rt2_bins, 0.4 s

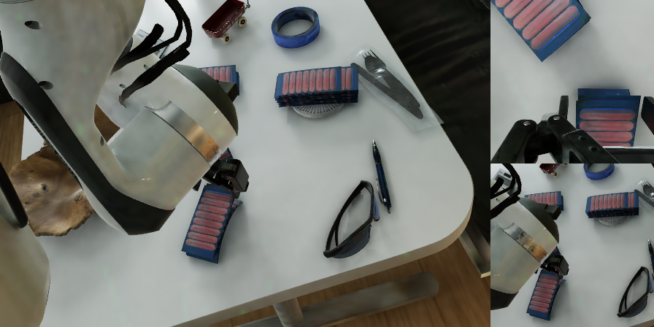R 397 87 46, 15 -3 -99, -18 -98 0, 70. Camera -17 -219 717, 54 31 -78, 18 -95 -25

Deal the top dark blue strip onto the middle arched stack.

0 131 126 137 128 128 123 53
